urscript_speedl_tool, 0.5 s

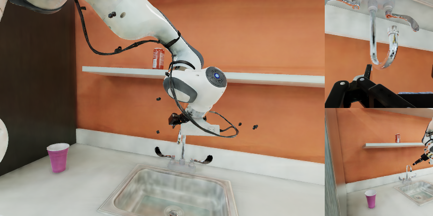R 101 190 727, -14 63 77, -99 -1 -16, 87. Camera 450, 1 15 99, 100 -6 0

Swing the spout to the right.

speedl(in_tool([0.012, -0.017, 0.113, -0.01, -0.01, -0.01]), a=5)
rq_move(0)
